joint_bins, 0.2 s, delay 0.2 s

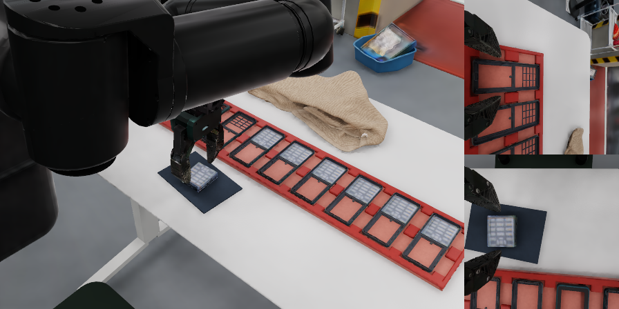R joints -87 -10 109 -98 -70 71 8, 346 -1 24, 0 0 -100, 100 7 0, 67. L joints -65 77 -110 -107 92 -7 31, 463 376 17, 71 1 -71, 2 -100 0, 66. Camera -182 -559 763, 55 49 -67, 67 -75 0

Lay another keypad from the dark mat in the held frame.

128 128 128 128 129 127 128 179 128 129 128 127 127 128 127 109
